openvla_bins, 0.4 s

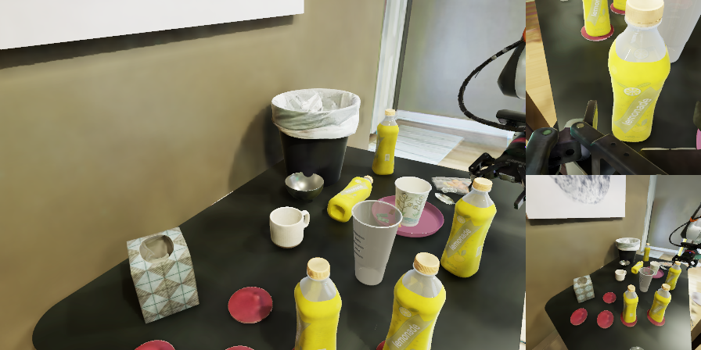R 494 51 724, -68 71 -18, -54 -32 78, 88. Camera 564, -5 -89 -46

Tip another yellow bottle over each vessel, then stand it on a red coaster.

133 134 134 130 131 131 254
